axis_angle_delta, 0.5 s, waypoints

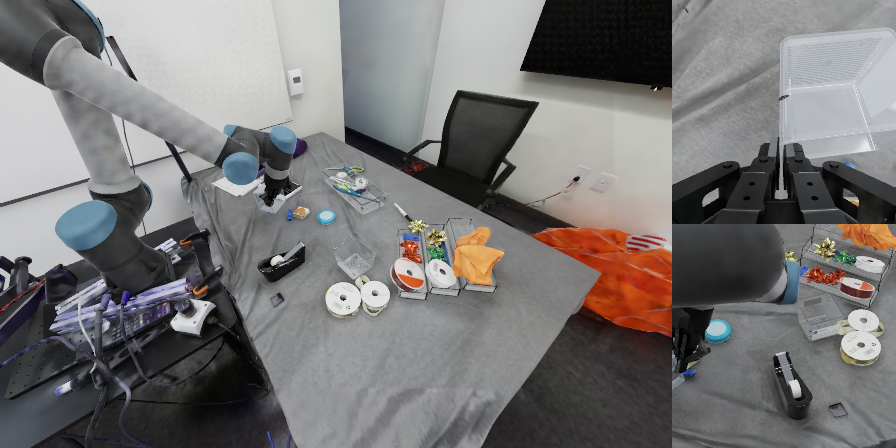R 452 28 109, -23 38 -90, 87 49 -1, 3. Camera 272 -718 627, 39 63 -67, 82 -57 -6

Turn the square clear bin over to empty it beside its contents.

position: -4.6 5.8 2.4; rotation: -0.85 -0.52 -0.10 57.2; gripper: 0.0
